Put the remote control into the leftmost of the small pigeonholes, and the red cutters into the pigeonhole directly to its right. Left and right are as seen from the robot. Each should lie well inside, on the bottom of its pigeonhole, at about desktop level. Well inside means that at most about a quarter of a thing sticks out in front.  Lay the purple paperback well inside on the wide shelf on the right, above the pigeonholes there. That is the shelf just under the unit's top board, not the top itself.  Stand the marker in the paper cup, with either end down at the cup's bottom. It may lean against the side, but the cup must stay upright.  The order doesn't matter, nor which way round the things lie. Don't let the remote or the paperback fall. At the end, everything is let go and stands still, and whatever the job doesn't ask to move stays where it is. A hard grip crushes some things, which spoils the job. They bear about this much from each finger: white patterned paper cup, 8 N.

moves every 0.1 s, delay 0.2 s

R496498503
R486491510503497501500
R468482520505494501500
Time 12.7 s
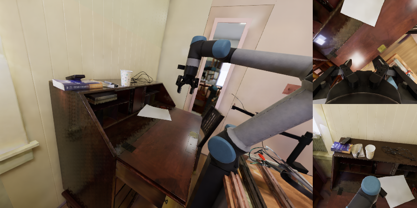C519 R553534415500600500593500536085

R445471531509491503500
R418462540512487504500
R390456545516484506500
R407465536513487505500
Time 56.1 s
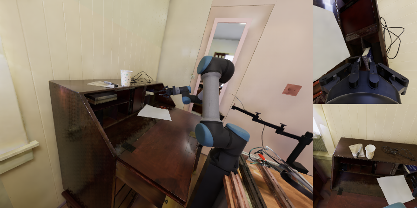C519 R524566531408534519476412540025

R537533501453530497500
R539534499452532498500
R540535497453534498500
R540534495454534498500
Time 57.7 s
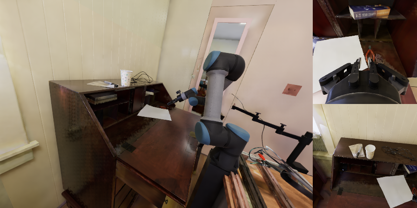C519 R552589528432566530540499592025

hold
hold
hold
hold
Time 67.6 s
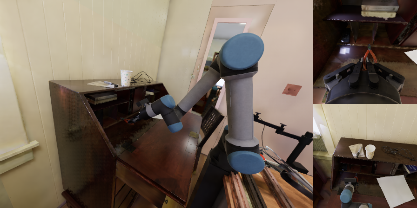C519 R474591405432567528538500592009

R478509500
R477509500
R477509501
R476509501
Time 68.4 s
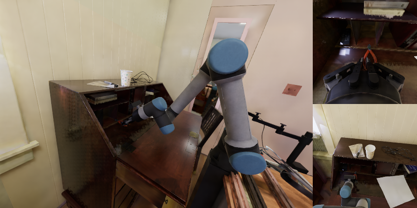C519 R464596405432567528538500592009

R477504510
R477503510
R478503510
R478503511
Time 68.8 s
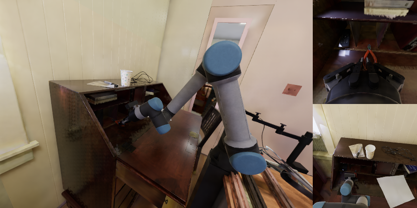C519 R459597407432567528538500592009

R478503511
R478503512
R477503513
R477502513
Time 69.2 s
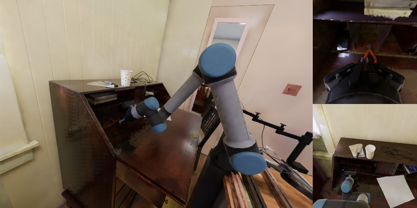C519 R454598409432567528538500592009

R478502513
R478502513
R478503513
R478503513
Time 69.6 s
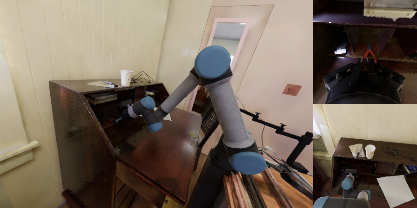C519 R449599412432567528538500592009

R477503513
R477503513
R478503512
R479504512
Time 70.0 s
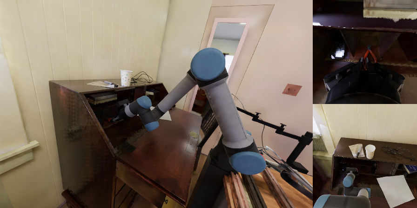C519 R444599414432567528538500592009

R480506512
R484508510
R488509508
R492507506
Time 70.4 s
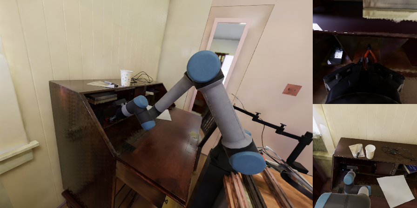C519 R439600416432567528538500592009

R495504504
R497502503500500500514
R498500503500500500511
R499500503500500500511
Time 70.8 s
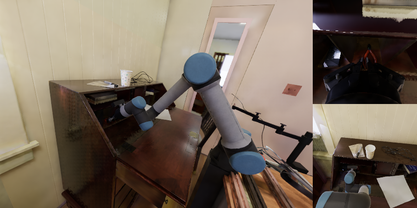C519 R437602418432567528538500592009

R499500502500500500511
R499500502
hold
hold
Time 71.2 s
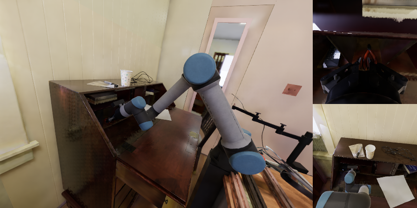C519 R437602418432567528538500592020

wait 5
R507493497
R514487494
R530472488
R543458483
R543439483500504500518
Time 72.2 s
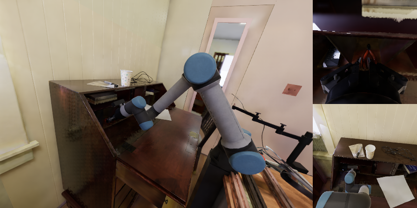C519 R438601417432567528538500592020

R539424485499509499518
R528437489499508499518
R524431490499511498517
R522426490499513498500
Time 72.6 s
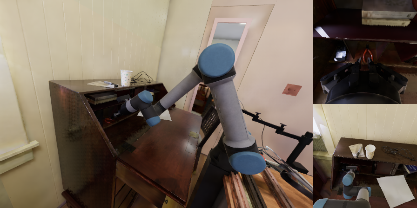C519 R448587414433568531542500591035

R522417490499515498500
R517432492499512498500
R518427492499513498500
R513446494499509499500
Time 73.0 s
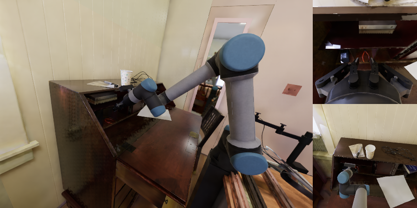C519 R453571412439570537551500586038

R509461495499507500500
R506475496500504500500
R503485497
R501490497
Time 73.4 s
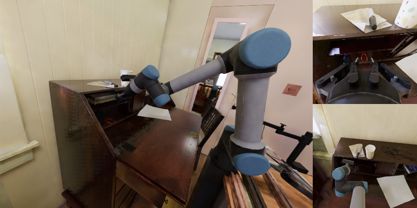C519 R456560411443571540557500582038

R500493498
R500494498
R500496499
R500498499
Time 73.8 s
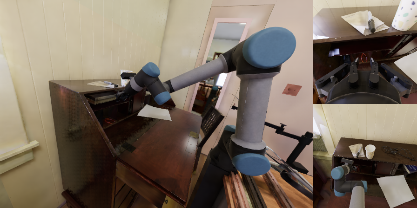C519 R456558411443571541558499581038

hold
hold
R497493504
R490472513
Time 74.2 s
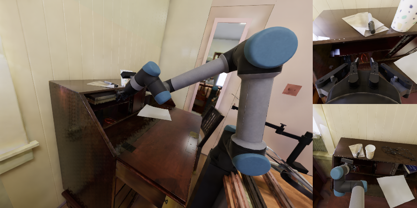C519 R456557410443571541558499581038

R483444525
R480418534
R481406538
R487414534
R492438525
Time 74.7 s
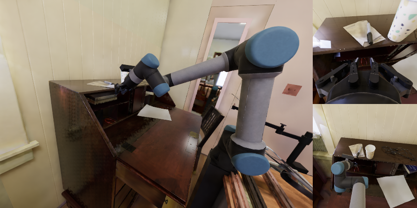C519 R452546415443571541558500581038

R497461516
R499480510
R500491506
R500496504
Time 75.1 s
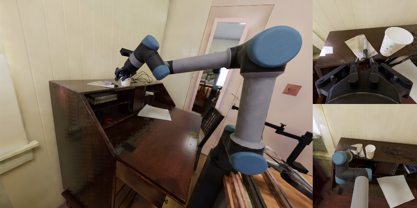C519 R450529421443571541558500581038

R500499503
R500500502
hold
hold
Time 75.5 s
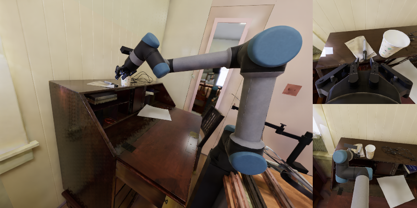C519 R450527422443571541558500581038

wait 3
R497505502
R493509505
R490513507
R487517509500499500500
R486517509
